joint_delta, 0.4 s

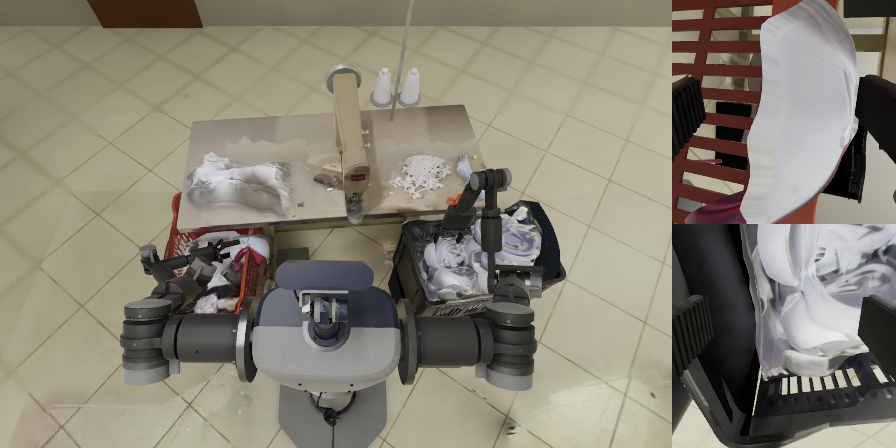R joints -59 64 89 -103 34 136 11, 438 -409 -11, -8 3 -100, 0 -100 -3, 74. L joints -119 -83 29 -43 -40 100 30, 500 399 -203, 44 -84 -33, 15 -29 95, 75. Camera -177 -26 1200, 49 1 -87, 1 -100 -1

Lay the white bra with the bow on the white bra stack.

R504502498504498500500500 L499497501501501497501495
